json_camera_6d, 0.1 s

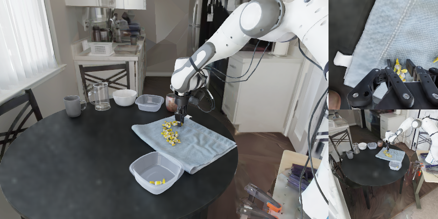R 88 72 1129, -1 91 41, -39 37 -84, 38. Camera 550, 2 -91 -41
{"arm": {"position": [0.088, 0.072, 1.129], "rotation": [0.922, 0.170, -0.347, -0.386, 0.375, -0.843], "gripper": 0.038}}

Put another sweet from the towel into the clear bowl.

{"arm": {"position": [0.088, 0.072, 1.129], "rotation": [0.922, 0.170, -0.347, -0.386, 0.374, -0.843], "gripper": 0.000}}
